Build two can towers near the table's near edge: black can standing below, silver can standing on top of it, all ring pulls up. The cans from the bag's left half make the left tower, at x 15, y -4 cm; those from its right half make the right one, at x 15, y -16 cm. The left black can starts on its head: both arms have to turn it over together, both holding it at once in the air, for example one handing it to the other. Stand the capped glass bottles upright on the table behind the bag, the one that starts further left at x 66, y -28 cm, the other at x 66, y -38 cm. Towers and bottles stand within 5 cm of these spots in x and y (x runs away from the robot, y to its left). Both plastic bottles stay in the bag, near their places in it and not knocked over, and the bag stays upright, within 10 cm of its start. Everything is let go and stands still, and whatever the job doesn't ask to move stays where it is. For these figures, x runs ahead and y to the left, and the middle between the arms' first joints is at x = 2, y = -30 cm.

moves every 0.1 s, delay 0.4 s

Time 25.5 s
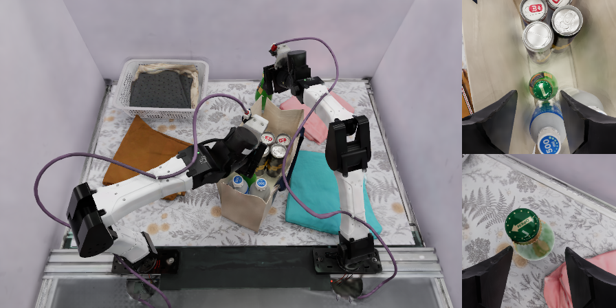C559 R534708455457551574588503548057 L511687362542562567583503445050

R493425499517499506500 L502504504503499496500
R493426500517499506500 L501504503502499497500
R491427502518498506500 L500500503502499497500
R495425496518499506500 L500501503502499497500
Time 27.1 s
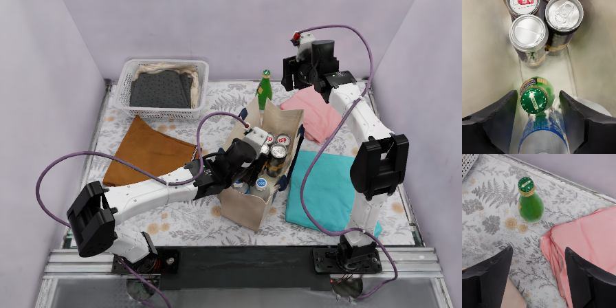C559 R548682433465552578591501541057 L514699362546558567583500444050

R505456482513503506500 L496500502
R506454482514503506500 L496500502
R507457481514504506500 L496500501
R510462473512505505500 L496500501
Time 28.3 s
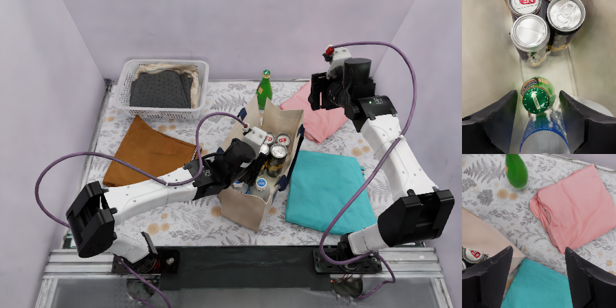C559 R565671405478553582597499526057 L514699363546558568583500444050

R507469482511503504500
R508468481511503504500
R507470483511503504500
R508474482510503504500
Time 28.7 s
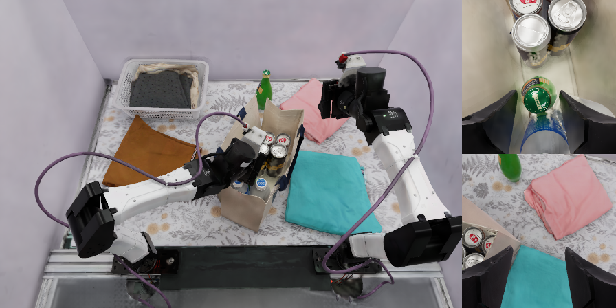C559 R570667395482552584598499521057 L513699363545558568583500444050

R507474484510503504500
R501474493511501503500
R499475498511501503500
R498477501510500503500
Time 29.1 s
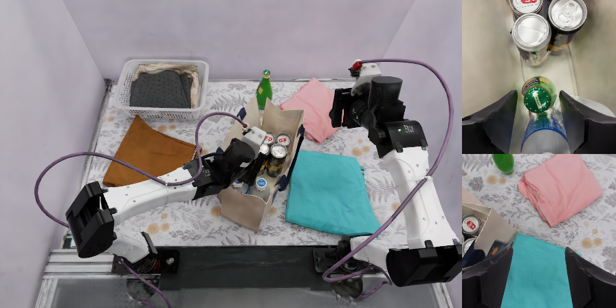C559 R575664386486552584599499517057 L513699363545558568583500444050

R499477501511500503500
R499475502511500503500
R498474503512500503500
R497474504512499503500
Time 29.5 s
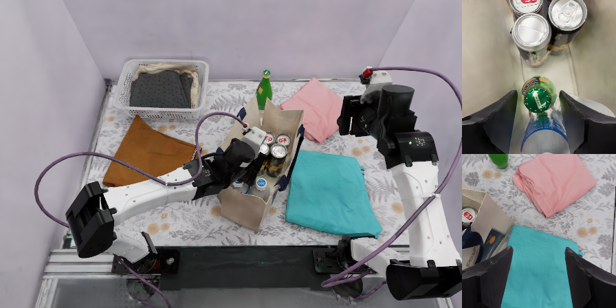C559 R579663378490552585599498513057 L513699363545558568583500444050

R497474505512499503500
R497473505513499503500
R495473507513498503500
R493474510513498503500
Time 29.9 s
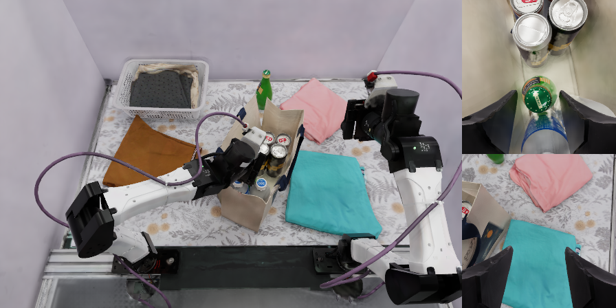C559 R581663375492553584599498510057 L513699363545558568583500444050

R492475513513497503500
R491476514513497503500
R491476514513497503500
R492476514513497503500
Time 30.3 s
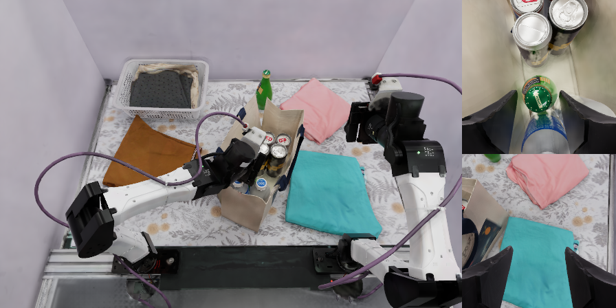C559 R583662372494554584600498508057 L513700363545558568583501444050

R492475515513497503500
R493476515512498503500
R494478514511498502500
R496482512509499501500
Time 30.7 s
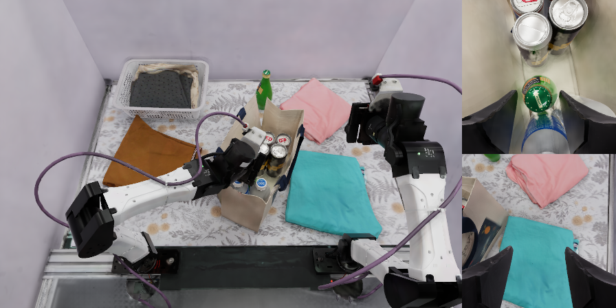C559 R583663372494554584600498508057 L513700363545558568583501444050

R497485509507499501500
R498489507505499500500
R498493504503499500500
R498495502
